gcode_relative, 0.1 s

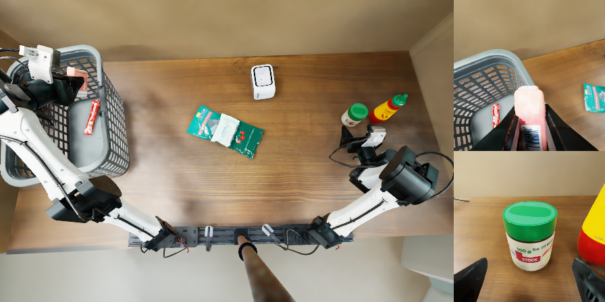R 386 -471 46, 98 3 -19, 3 -100 -2, 98. L 430 453 353, 76 -23 -61, -30 -95 -1, 21. Camera 43 34 905, 29 1 -96, -2 -100 -2

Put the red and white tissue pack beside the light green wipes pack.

T2 G91 G1 X-0.9 Y-11.0 Z-0.3 A0.9 B-0.5 C-2.0 S17.5
